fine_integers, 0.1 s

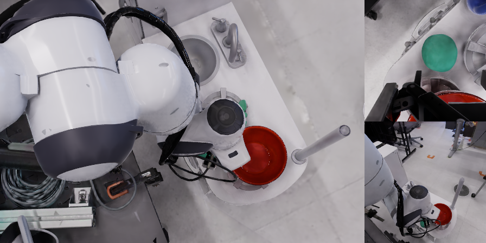R 539 -73 96, 2 1 -100, 61 79 2, 79. Camera 392 -219 1218, 7 20 -98, 94 -34 0
53852,-7254,9626,10162,29551,230,7874

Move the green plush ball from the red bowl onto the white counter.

52277,-7149,13270,10216,29710,51,8725
